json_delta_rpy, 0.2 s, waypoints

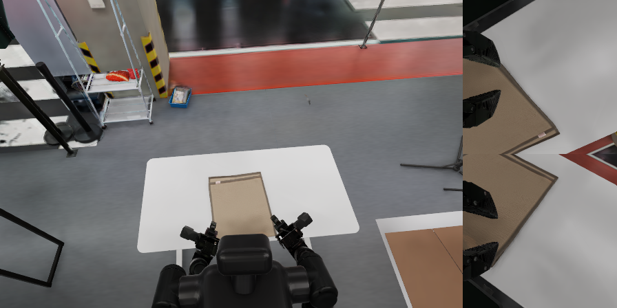R 337 -211 106, 57 4 -82, -68 -54 -50, 39. L 335 124 87, 57 -1 -82, 73 -45 51, 39. Camera -103 33 1392, 57 -3 -82, -8 -100 -1

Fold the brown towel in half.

{"right": {"position": {"x": -4.9, "y": 5.6, "z": -10.5}, "rotation": {"roll": 5.5, "pitch": 5.9, "yaw": -3.2}, "grip": 0.40}, "left": {"position": {"x": -6.9, "y": -9.8, "z": -5.4}, "rotation": {"roll": -6.5, "pitch": 5.4, "yaw": 3.5}}}
